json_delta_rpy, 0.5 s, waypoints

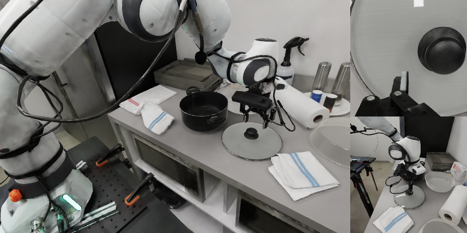R 692 -182 81, -1 0 -100, -3 100 0, 72. Camera 48 -474 605, 51 65 -56, 72 -68 -13

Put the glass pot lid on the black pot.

{"arm": {"position": {"x": -15.8, "y": 4.3, "z": -32.1}, "rotation": {"roll": -0.2, "pitch": -0.8, "yaw": -0.2}}}
